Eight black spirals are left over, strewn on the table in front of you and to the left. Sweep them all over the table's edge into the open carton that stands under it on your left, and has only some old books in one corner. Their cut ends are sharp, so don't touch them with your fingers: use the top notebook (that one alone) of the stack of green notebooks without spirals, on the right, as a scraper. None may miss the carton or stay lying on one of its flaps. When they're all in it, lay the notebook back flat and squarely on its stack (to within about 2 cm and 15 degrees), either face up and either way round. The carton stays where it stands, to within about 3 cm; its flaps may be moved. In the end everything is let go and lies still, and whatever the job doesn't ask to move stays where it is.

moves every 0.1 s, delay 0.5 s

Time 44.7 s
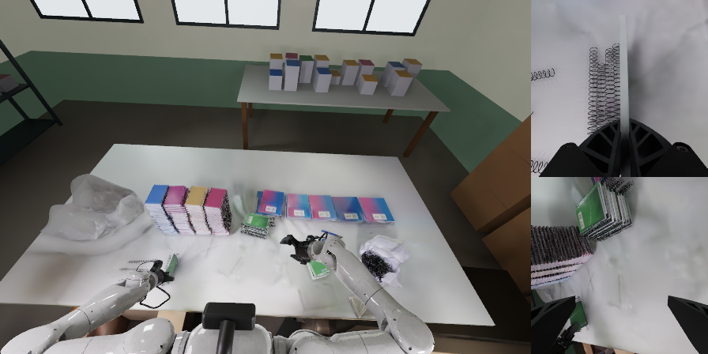C546 R527744370440571537560571462089e602684278 L381785358505586551600500491006e357679264

L479499519503472497500
L477500519503471497500
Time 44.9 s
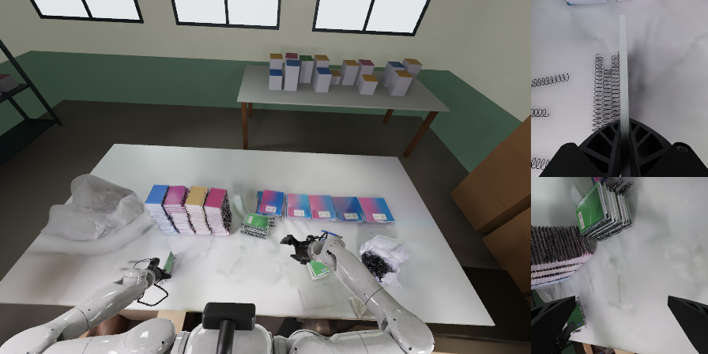C546 R527744370440571537560571462089e602684278 L380781357502587550600500496006e357677264

L479500520503472497500
L479500520503472497500
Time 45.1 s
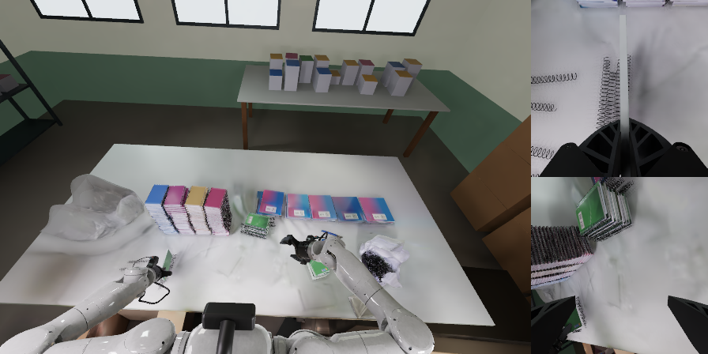C546 R527744370440571537560571462089e602684278 L377778360494586551599499515006e357678264

L479500521503472497500
L479500521502471497500
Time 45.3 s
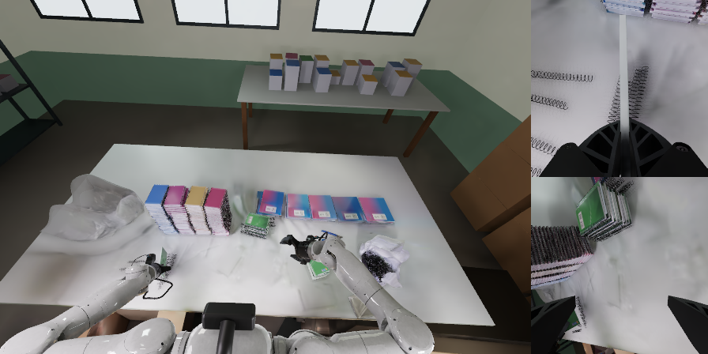C546 R527744370440571537560571462089e602684278 L373779362486585550595497531006e357679267

L479500521503471497500
L480499521503472497500
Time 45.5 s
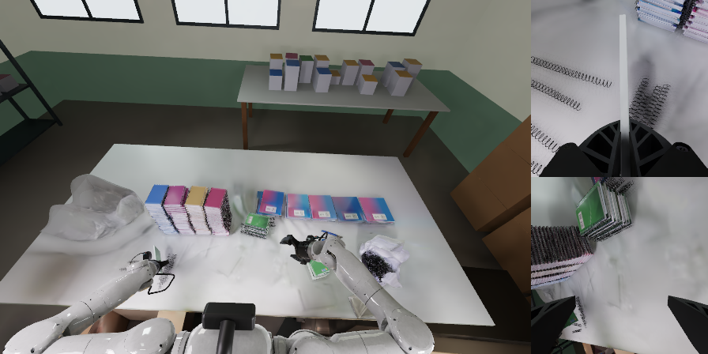C546 R527744370440571537560571462089e602684278 L367779366477585548586494551006e356682270

L479500520503472497500
L480500521503472497500e511524528
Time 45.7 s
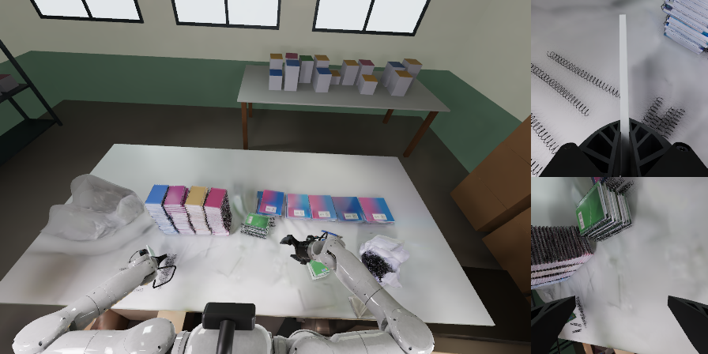C546 R527744370440571537560571462089e602684278 L361779370467584542569491572006e357686276

L480501520503472497500e513525529
L486505513502478497500
